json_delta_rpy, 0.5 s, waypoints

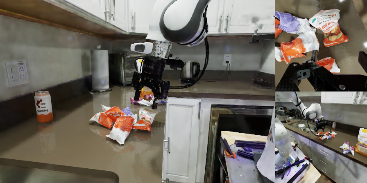R 423 -25 106, 20 3 -98, -91 38 -17, 81. Camera 237 529 282, 35 -91 -22, -93 -36 0

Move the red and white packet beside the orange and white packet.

{"done": true}
